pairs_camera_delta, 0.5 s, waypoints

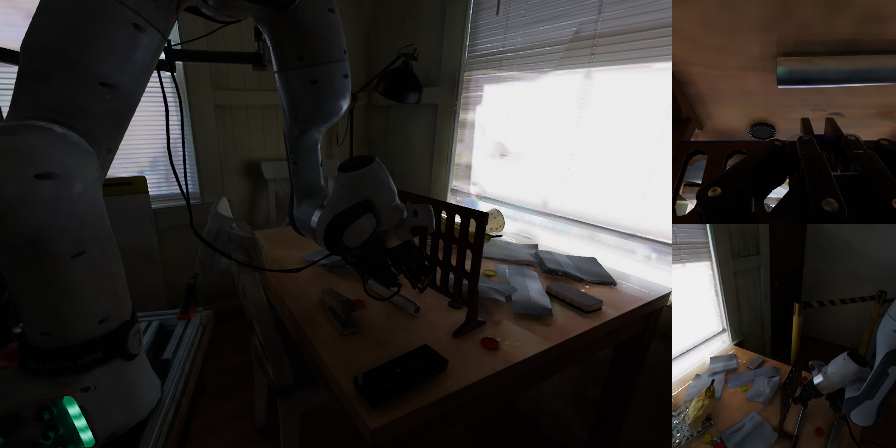R 186 139 776, 44 71 54, -55 -27 79, 17. Camera 422, 0 -95 -31

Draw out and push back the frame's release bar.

position x=-12 y=+4 z=-7 rotation rx=-0.1 ry=+0.0 rz=-0.1 grip=-12
